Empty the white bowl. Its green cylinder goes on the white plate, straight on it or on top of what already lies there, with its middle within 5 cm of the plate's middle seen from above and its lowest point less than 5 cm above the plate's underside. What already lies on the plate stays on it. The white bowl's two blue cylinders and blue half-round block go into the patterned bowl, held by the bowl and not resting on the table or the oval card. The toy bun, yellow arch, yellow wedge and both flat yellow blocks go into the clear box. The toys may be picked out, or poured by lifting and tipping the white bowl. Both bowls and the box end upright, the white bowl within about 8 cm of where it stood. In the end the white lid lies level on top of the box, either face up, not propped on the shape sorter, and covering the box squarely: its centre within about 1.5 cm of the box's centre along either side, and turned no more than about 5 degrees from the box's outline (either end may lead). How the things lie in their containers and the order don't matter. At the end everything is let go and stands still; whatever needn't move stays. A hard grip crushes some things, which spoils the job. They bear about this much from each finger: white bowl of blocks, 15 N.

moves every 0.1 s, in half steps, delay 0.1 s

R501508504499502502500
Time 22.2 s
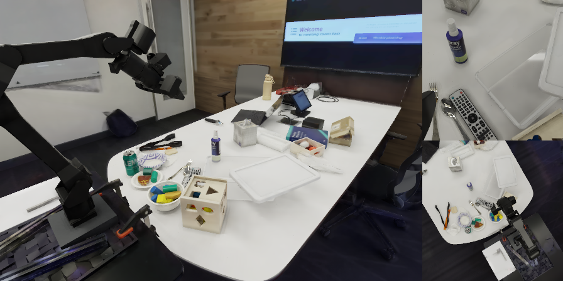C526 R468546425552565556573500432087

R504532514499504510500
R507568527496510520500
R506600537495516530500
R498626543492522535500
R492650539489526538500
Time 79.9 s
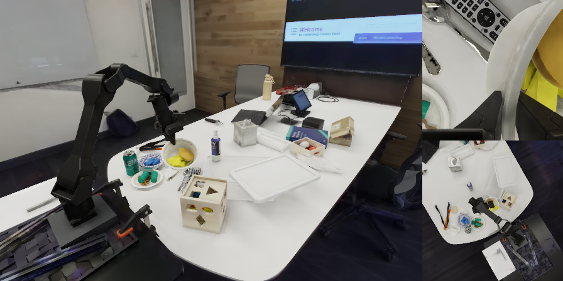C526 R458605452524597495555482418007

R654476619547500474500
R668464609548500471500
R653460583540500470500
R602470549525500478500
R542486521511498491500
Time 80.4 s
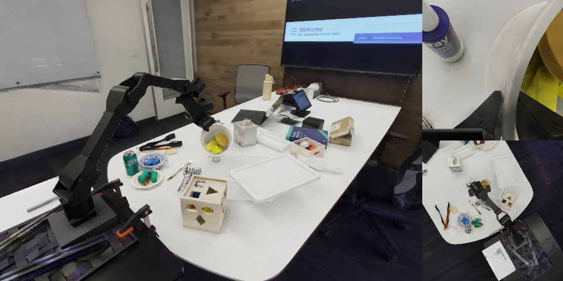C526 R494599476544586527552500415007

R507496506
hold
hold
hold
hold
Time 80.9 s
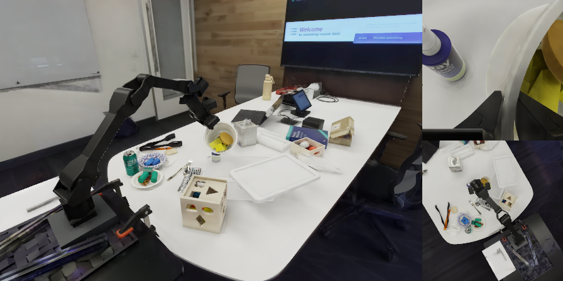C526 R497598478545584530553502415007

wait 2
R501502496513502498500
R502502494526506497500
R503504490532506497500
R502496488532506497500
R503492482535508502500
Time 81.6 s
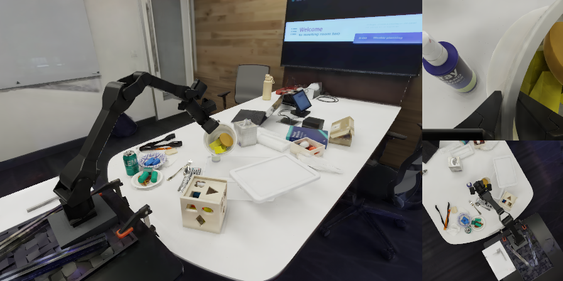C526 R497598476548577542551515415007

R506490479534512504500
R510488474536514506500
R507490475536512506500
R505494483522506504500
R503496482520506504500
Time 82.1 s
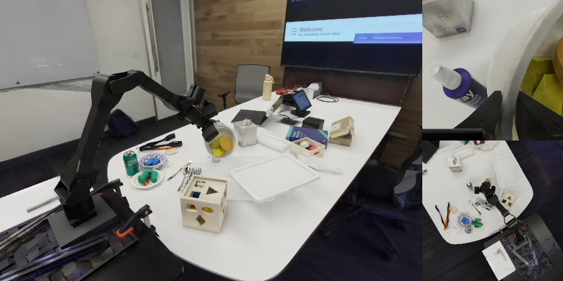C526 R499596471551564558541541418007

R502494478525508506500
R504498480522508504500
R502496480522506502500
R498492479525504501500
R502492480522504502500
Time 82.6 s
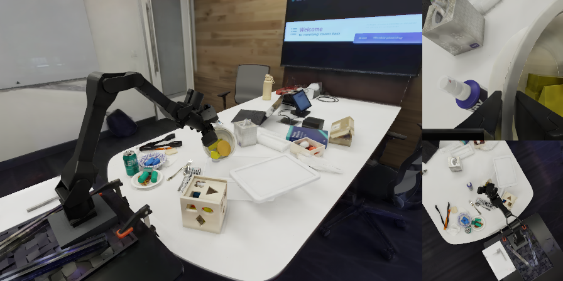C526 R500595466553554566535556425006

R500494479522504502500
R499492477525504501500
R499494477523504501500
R500496479519504499500
R497498480518504501500
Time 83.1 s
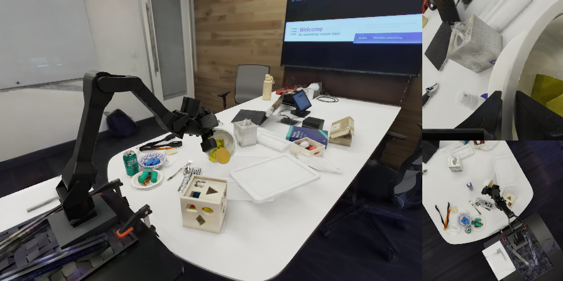C526 R500593461555540573532570437006

R497498482518504501500
R498500485516502501500
R498502485515502500500
R498502487513500500500
R498502487512500502500
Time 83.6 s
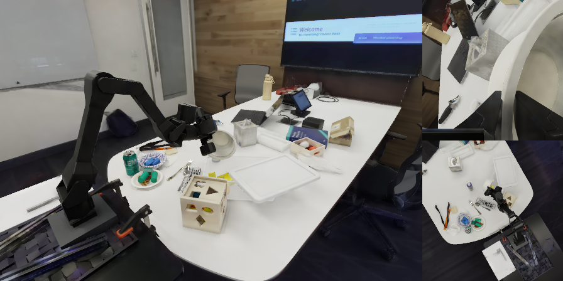C526 R500592457557529577531579447006

R498502487510500501500
R497502489510502501500
R498504491508502500500
R498504493506500500500
R498504491506500500500
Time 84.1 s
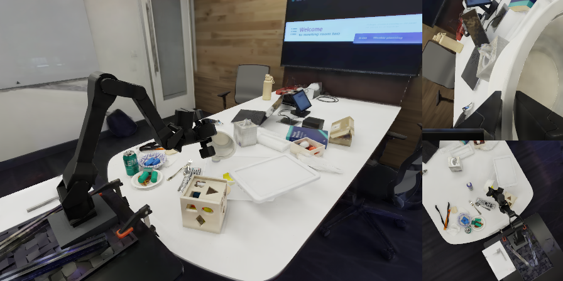C526 R500592454558522578530583454006

R498504491506500500500
R498502491508500500500
R497502491508500500500
R499504489508500500500
R498506491508500500500
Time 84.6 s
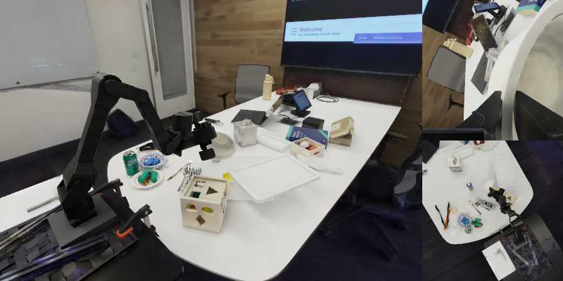C526 R499592452559516579531586459006

R498504491508500500500
R497504491508500500500
R498504493
R499504498
R499504498
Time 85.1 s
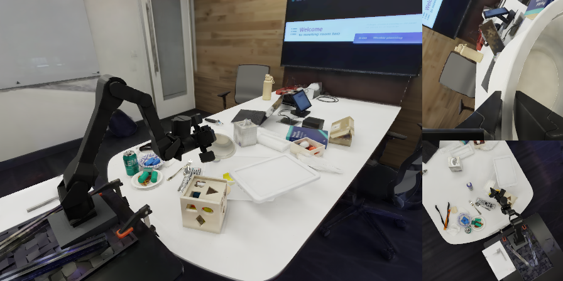C526 R499592451559511580531588465006

hold
hold
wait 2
R480470511486504511500
R461442520473508519500
R449428524468508524500
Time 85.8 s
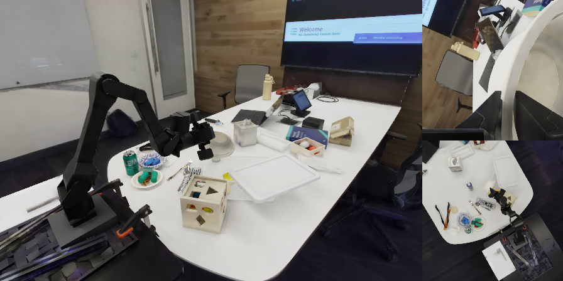C526 R497588452559518579527588460006

R449428524468508524500
R449426522466508521500
R448428522466508523500
R447426524468508524500
R449426522468508524500
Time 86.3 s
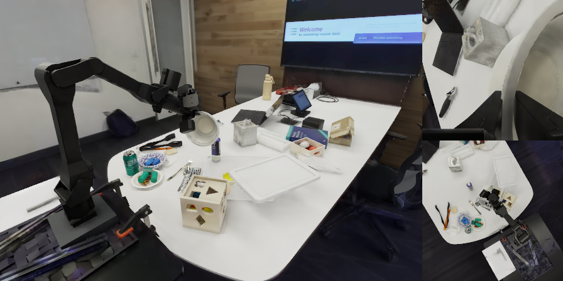C526 R484570458557552564507575434006

R449428522466508523500
R448426522466508521500
R448428522466508521500
R452430521470508522500
R471458512481506515500
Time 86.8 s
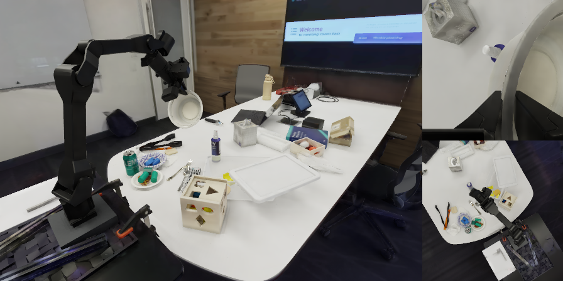C526 R471552465548577542489553416006

R489484503493502504500
hold
hold
hold
hold
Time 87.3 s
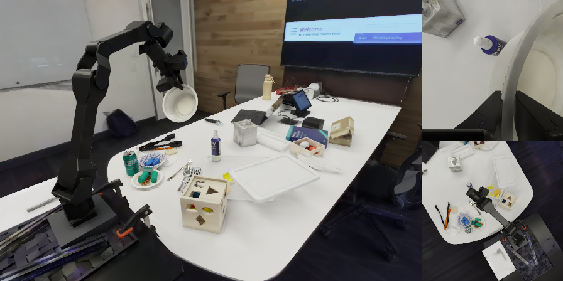C526 R469548466545582536486547413006

R501524502493500502500
R502592509476502510500
R498680506453502519500
R488748490432504526500
R473780458419504526500
R458780423413502526500
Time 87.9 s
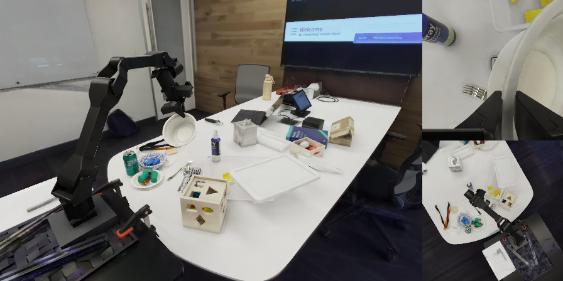C526 R467586464533594504480511403006

R450754395413500524500
R449706385425498521500
R455648393439498515500
R471584431462498508500
R488532471485500502500
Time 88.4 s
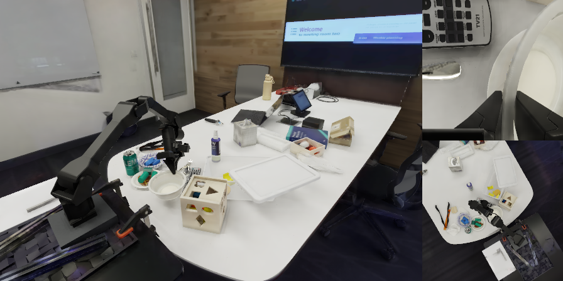C526 R455638439517582446484448416006

R497506495
hold
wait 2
R500508500
R500516500
R500524500
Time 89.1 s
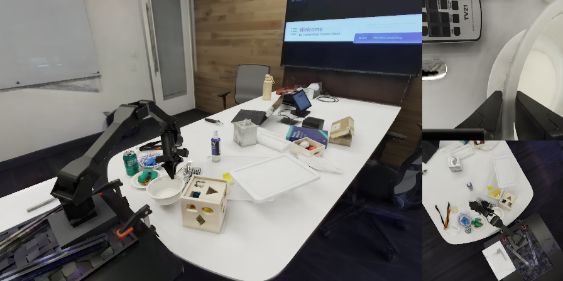C526 R455641437517581443485445418006

R500524500
R500524500
R500524500
R500520500
R500516500
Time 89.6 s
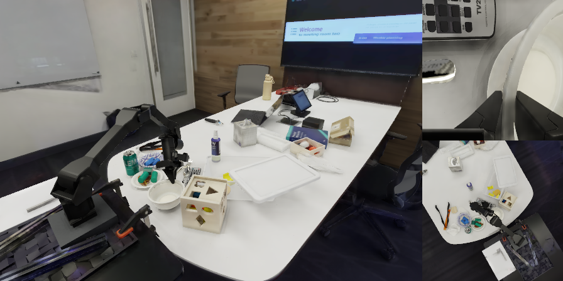C526 R455646437517580443485445418006

R500510500500500500524
R500504500500500500524
R500500500500500500513
hold
hold
